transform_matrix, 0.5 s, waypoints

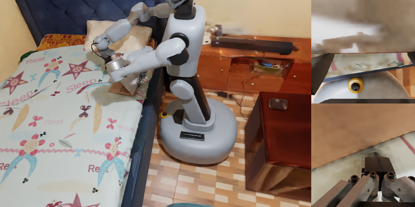R 533 -106 237, -21 16 -97, 43 90 5, 0. L 316 -81 235, 26 -3 -97, -13 -99 0, 98. Camera -147 1185 1489, 18 -64 -75, -98 -21 -6
right matrix: -0.876 0.435 -0.207 0.533 0.409 0.899 0.156 -0.106 0.254 0.052 -0.966 0.237; gripper: 0.000
left matrix: 0.958 -0.126 0.259 0.316 -0.122 -0.992 -0.034 -0.081 0.261 0.001 -0.965 0.235; gripper: 0.098

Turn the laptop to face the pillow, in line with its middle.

right matrix: -0.882 0.408 -0.236 0.516 0.379 0.912 0.158 -0.095 0.279 0.050 -0.959 0.253
left matrix: 0.941 -0.102 0.321 0.347 -0.092 -0.995 -0.046 -0.086 0.324 0.014 -0.946 0.267
